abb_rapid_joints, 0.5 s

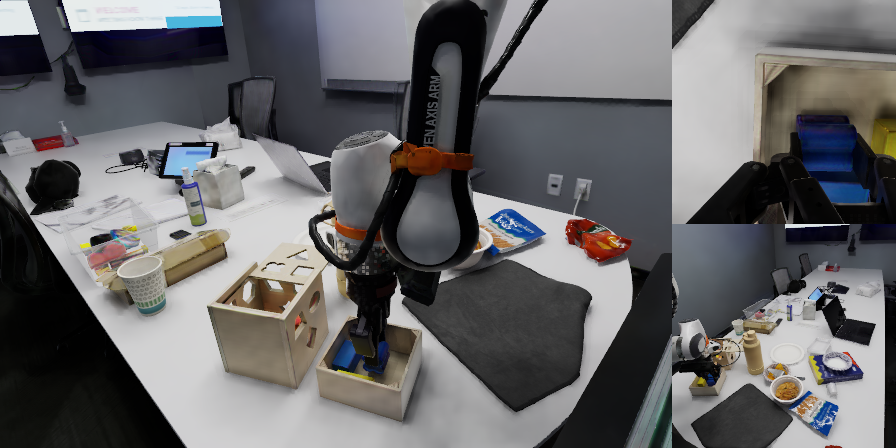R joints 25 36 0 -139 -7 175 6, 407 204 42, -1 0 -100, -43 90 0, 39. Camera 68 550 495, 69 -59 -42, -68 -73 -9
MoveAbsJ [24.8,36.0,0.5,-138.6,-7.3,175.0,5.6], vmax, fine, tool0;
g_MoveTo 39.3;

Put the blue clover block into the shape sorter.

MoveAbsJ [25.6,17.6,1.4,-142.7,-2.8,161.1,14.8], vmax, fine, tool0;
g_MoveTo 0.1;
